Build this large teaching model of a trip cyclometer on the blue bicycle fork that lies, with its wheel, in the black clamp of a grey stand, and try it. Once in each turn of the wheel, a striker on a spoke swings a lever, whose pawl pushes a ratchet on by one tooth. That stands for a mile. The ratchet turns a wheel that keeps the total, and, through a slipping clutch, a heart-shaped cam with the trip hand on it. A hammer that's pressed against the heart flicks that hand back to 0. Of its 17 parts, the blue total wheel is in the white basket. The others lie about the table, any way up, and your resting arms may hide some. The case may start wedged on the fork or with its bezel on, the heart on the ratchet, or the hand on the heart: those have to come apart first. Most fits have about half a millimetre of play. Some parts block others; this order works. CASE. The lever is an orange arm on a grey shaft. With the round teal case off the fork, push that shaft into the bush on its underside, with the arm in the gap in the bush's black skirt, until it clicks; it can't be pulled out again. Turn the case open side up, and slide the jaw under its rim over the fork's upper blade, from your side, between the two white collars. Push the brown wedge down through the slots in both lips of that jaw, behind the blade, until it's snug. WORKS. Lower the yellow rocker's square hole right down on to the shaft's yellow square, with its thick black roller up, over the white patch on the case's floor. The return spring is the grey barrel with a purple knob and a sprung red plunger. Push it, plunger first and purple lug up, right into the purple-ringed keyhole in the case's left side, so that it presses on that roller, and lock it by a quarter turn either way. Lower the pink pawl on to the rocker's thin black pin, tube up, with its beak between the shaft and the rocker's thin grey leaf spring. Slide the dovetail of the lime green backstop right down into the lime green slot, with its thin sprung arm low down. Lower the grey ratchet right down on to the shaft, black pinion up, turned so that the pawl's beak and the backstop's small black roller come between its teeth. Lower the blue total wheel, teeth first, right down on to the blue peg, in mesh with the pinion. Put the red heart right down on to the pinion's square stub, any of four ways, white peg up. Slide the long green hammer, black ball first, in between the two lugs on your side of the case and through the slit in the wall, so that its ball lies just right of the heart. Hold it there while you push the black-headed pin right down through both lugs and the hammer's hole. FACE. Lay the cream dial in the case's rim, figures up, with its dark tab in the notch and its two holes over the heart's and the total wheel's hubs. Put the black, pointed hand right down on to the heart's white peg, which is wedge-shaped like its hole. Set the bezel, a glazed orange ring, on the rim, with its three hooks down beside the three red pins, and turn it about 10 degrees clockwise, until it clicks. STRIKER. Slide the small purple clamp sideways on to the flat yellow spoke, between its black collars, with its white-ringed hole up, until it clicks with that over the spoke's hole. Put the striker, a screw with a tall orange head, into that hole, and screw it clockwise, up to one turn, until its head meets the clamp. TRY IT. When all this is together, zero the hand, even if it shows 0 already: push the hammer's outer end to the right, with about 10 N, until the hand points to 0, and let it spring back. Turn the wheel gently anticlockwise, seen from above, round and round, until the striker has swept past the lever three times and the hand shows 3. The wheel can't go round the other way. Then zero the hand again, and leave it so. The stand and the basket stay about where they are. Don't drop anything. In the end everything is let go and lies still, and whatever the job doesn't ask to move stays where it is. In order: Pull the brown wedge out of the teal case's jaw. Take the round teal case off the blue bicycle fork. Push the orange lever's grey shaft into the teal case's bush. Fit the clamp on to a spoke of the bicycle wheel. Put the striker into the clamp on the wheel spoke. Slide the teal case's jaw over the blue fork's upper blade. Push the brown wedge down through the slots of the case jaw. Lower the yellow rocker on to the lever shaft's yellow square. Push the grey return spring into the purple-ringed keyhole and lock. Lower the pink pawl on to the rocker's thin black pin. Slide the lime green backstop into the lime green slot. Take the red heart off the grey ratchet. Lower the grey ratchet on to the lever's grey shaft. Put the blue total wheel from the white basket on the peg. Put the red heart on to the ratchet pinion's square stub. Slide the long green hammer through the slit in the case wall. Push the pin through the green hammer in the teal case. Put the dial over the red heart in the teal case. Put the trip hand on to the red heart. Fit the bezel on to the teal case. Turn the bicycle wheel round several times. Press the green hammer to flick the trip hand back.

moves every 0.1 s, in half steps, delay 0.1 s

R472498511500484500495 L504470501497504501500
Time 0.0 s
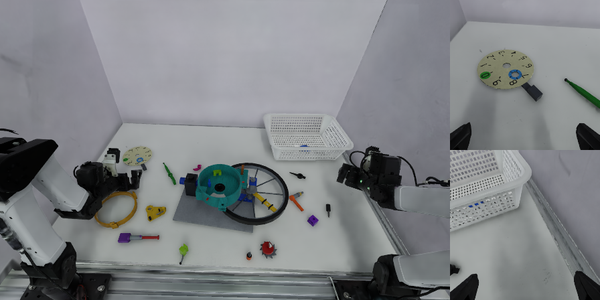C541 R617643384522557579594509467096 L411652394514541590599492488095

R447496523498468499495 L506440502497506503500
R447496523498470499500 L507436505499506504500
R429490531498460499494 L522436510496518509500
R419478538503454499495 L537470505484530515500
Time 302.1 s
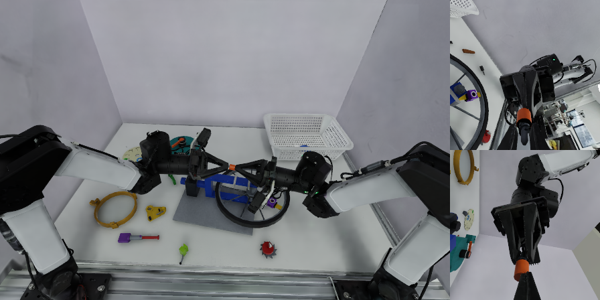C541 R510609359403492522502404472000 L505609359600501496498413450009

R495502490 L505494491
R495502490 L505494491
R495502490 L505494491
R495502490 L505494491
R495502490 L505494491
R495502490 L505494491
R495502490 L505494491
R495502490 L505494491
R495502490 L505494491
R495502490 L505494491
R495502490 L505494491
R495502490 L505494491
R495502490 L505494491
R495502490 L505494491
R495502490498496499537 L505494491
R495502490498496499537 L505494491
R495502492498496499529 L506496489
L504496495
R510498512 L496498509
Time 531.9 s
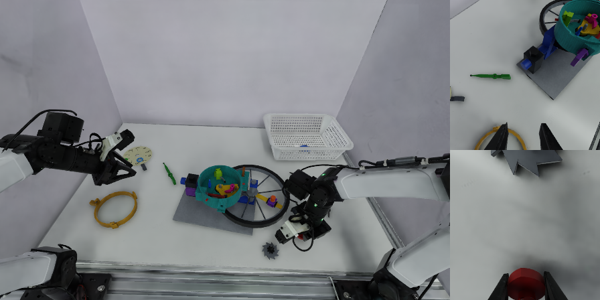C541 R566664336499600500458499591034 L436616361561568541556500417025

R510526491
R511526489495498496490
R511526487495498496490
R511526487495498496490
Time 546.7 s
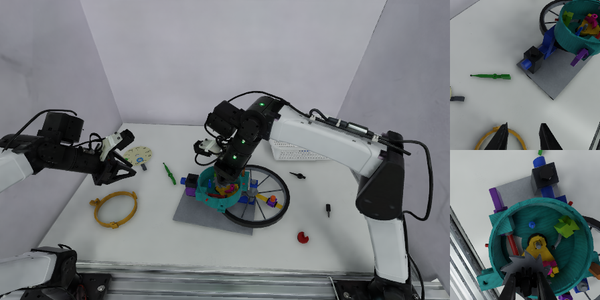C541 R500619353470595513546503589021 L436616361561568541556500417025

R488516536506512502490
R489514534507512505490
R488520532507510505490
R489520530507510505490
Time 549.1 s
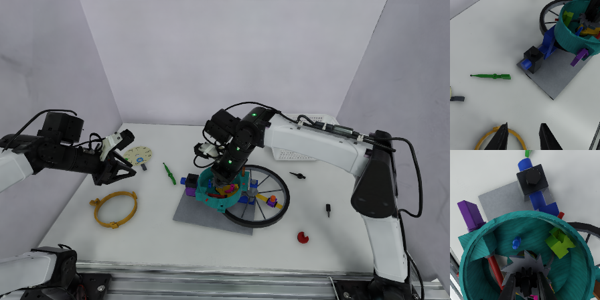C541 R498627359470594518552500586021 L436616361561568541556500417025

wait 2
R503502497499498502490
R503502497
R503504497499496502490
R504508495
R505512493
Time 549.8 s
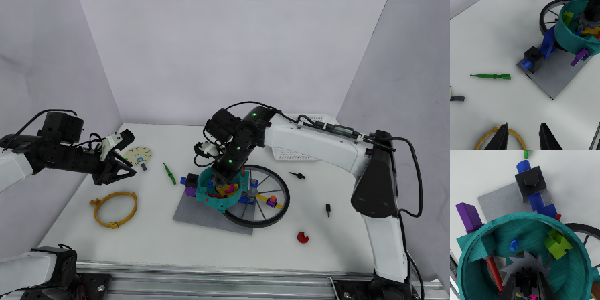C541 R498627359470594518552500586021 L436616361561568541556500417025

R503512493
R502512494
R500510494
R500510494
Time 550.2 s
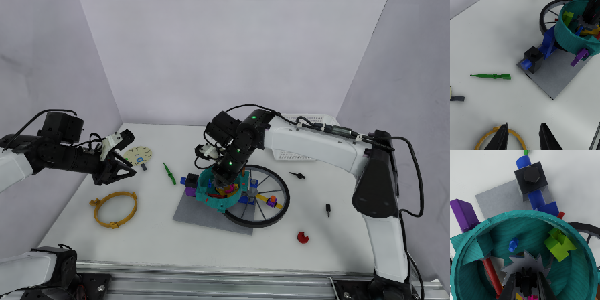C541 R499629359470594518551500586021 L436616361561568541556500417025

R502514494
R503520493
R503522493
R503528493
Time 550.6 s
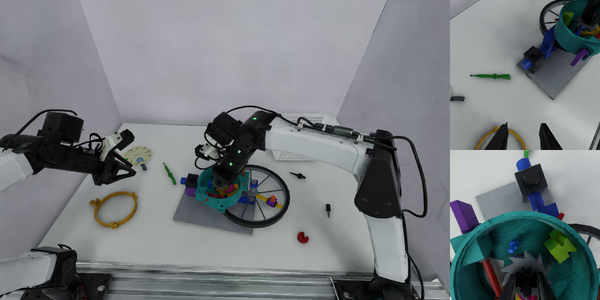C541 R498629359469593519551500586021 L436616361561568541556500417025

R503532493
R503536493
R503536493495496496490
R503534493496496494490
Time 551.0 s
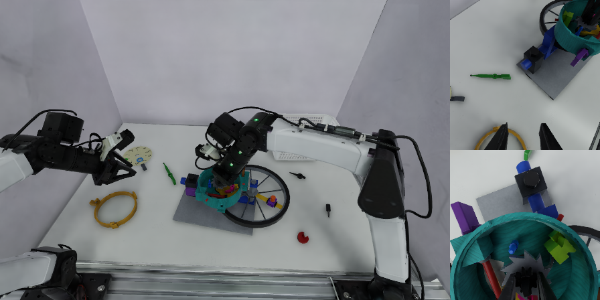C541 R498629360467592520551500586021 L436616361561568541556500417025

R505534491494496493490
R506536489494498493490
R506534489494498493490
R505534491494498493490
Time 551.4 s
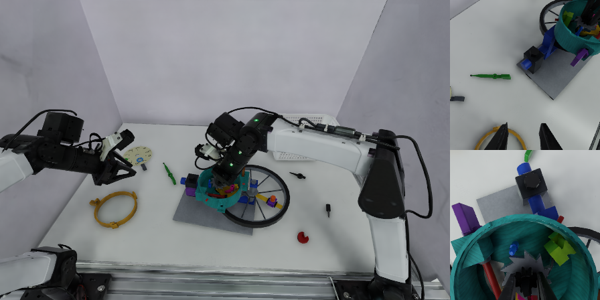C541 R498629360466592520551500586021 L436616361561568541556500417025

R505534491494498493490
R507534492495498492490
R507534492495498492490
R507534492493500491490
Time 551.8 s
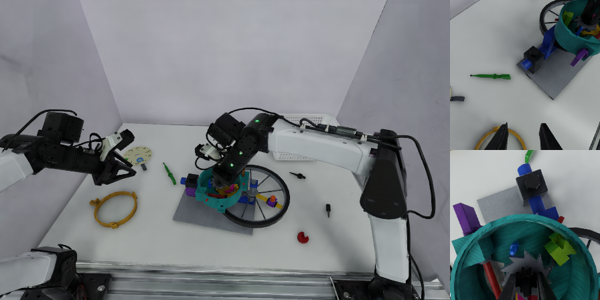C541 R498629360466592520550500586021 L436616361561568541556500417025

R507534492493500491490
R507534492493500491490
R507534492493500491490
R507532492493500491490
R507532492493500491490
R507532492493500491490
R505520493494500493490
R504506495495500496490
R503494497499500497490
R500480500500500500490
R504478495497500497490
R506478489493500491490
R506478489494500493490
R506478489496500494490
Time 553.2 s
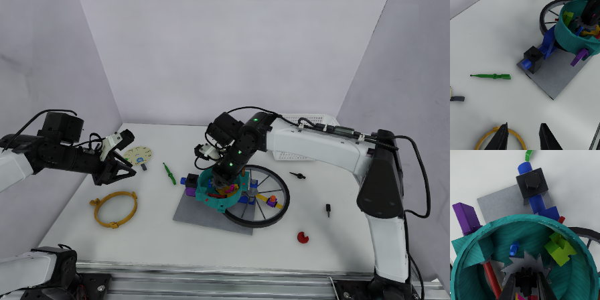C541 R498629360468593518550500586021 L436616361561568541556500417025

R506478489
R505476491
R503476493
R503476493
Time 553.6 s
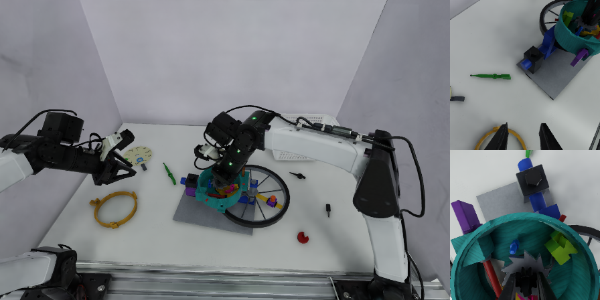C541 R498629359469593518550500587021 L436616361561568541556500417025

R500476494
R498476499
R495478502504500506490
R493480508503500508490
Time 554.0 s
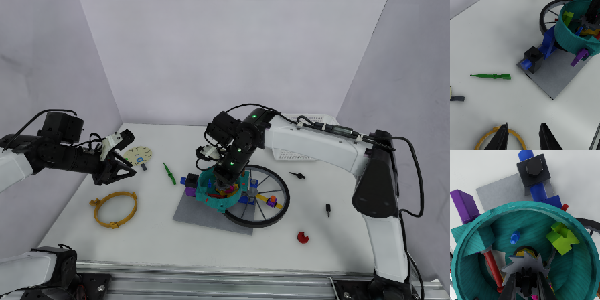C541 R500629358472595515550501587021 L436616361561568541556500417025

R491480507503500508490
R491482507503500508490
R490486503504500506490
R493490502
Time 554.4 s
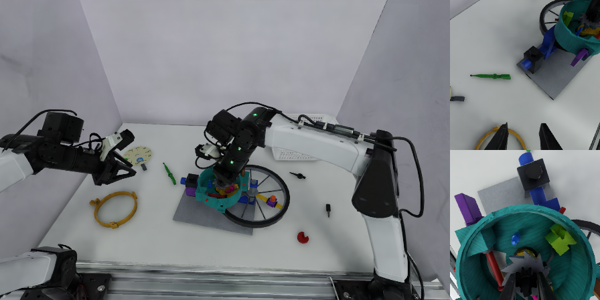C541 R499627358471594516550501587021 L436616361561568541556500417025

R495490502
R496492505
R497492503
R499492502
R500494500
